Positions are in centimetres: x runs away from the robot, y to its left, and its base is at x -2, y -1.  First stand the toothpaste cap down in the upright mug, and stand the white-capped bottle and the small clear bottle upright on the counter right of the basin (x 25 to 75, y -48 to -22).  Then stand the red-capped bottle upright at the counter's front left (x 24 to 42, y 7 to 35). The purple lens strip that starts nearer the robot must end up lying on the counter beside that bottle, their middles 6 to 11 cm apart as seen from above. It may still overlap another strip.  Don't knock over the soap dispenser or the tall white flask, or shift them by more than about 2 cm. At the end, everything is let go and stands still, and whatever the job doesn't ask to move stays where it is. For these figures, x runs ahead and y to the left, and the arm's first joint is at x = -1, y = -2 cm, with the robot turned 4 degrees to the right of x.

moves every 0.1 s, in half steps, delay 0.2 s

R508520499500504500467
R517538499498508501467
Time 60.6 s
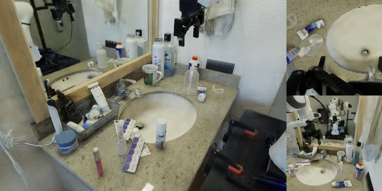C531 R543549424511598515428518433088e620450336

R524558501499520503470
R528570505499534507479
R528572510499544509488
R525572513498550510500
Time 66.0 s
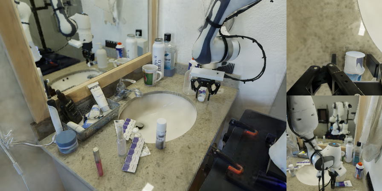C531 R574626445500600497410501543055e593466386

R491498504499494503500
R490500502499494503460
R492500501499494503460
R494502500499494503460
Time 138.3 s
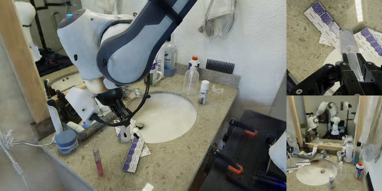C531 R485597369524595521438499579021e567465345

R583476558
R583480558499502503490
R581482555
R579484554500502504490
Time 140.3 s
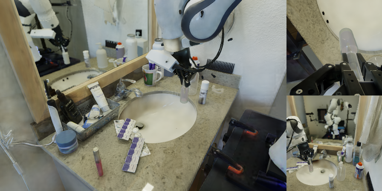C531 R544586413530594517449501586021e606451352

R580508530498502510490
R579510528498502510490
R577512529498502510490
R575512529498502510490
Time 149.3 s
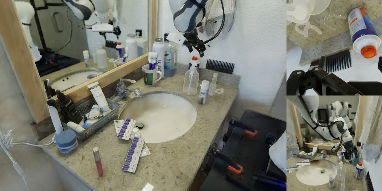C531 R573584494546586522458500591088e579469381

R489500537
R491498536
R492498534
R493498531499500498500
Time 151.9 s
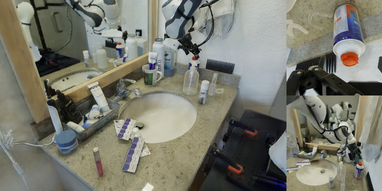C531 R573595505551584520459503591088e571483391

R505546511508500503500
R499530509509502505500
R497518508509502505500
R495510509507502506500
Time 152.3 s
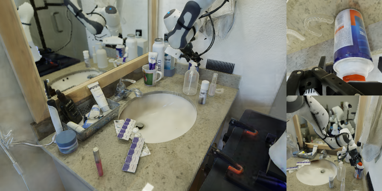C531 R576604506551583520458503591088e570487394

R494506507507502506500
R494504507507502506500
R495502509508502503500
R495502509508502503460
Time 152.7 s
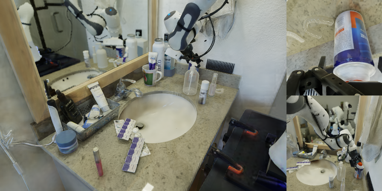C531 R576605506551584520459503591088e570488395

R495504509508500503460
R496504506506500504460
R499504503505500502460
R502502499503500501460
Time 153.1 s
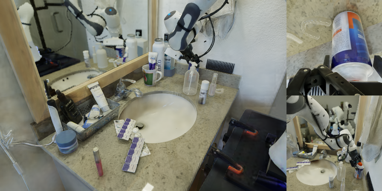C531 R575605507550584522459501591067e570488395

R502502499502500499460
R503502497502500499460
R503502497502500499460
R501492497
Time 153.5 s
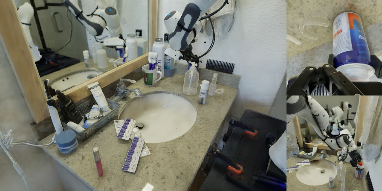C531 R575605507550584522459500591065e570488395

R501480497
R500470496
R498460494
R491448489
R485438485
R489442483
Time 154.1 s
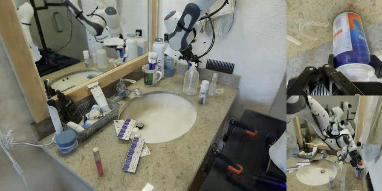C531 R575605508549584523460499591065e570487394

R496452480
R504460479
R509466481496500495490
R510468483496500495490
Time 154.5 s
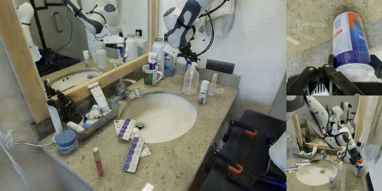C531 R572602508548585524459497591065e570486393

R508466484498500494490
R508468484498500494490
R505476487
R503486492
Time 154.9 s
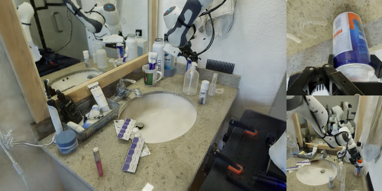C531 R573599507549584524459498591065e571484392

R503498497
R503504501
R502506504
R500504504
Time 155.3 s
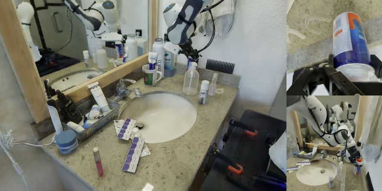C531 R573597505549584523459499591065e571482391

R499502507
R499502507
R478490494
R459478480
R438470465500498500490
R428464452
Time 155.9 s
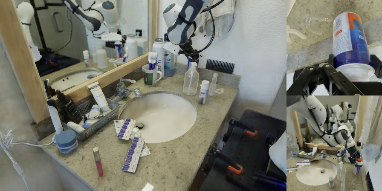C531 R572597504549584523458500591064e570482390

R426462447500498500490
R429464443500496500490
R433468439501496502490
R436472436499494503490
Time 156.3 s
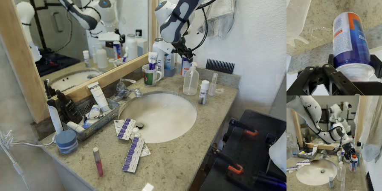C531 R560592498550583525456500590064e568480385

R437474431499494503490
R438476429499492503490
R439478426499492503490
R440478423499492503490
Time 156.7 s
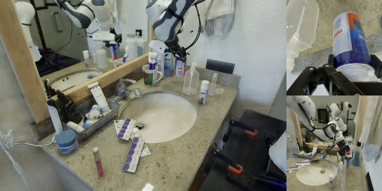C531 R549589490549583527452499588064e567476379

R440480419499492503490
R442480418497490503490
R447480414497490503490
R450482412497490503490
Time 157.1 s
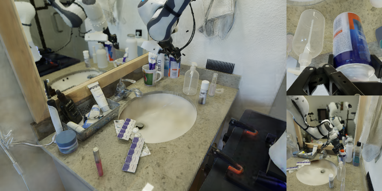C531 R539587480547583530447499585064e567473373

R456482410499492503490
R459484407499492503490
R462484403499490503490
R465486402499490503490
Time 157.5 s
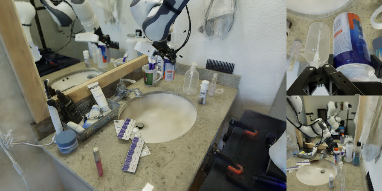C531 R531585468545583533442500581064e568469368

R473486399499490503490
R477486399499490503490
R484488398497490503490
R485488398497490503490
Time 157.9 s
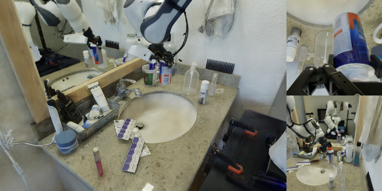C531 R525584455543583536437500577064e571465362

R489488396499490503490
R492488397499490503490
R495490396499490503490
R495492396499490503490
